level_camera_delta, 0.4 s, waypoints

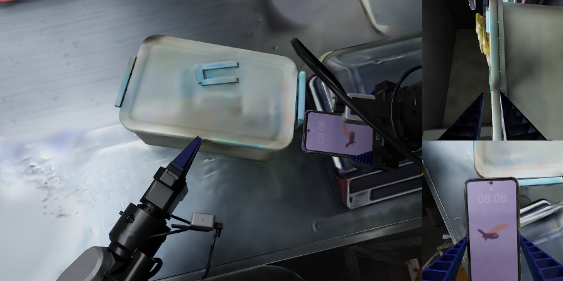R 261 682 195, -34 94 4, 14 0 99, 81. L -26 726 191, 56 5 82, -2 100 -4, 27. Camera 914, 0 96 26, 100 0 0

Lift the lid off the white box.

R500500500500500500489 L503492499501501499499
